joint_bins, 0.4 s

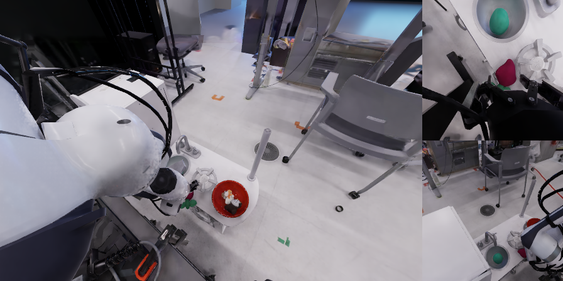R joints -20 86 26 -98 49 199 46, 496 32 30, 18 16 -97, 90 -43 10, 79. Camera 393 -235 719, 48 41 -77, 61 -79 -5

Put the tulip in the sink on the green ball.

128 128 128 128 127 128 130 232
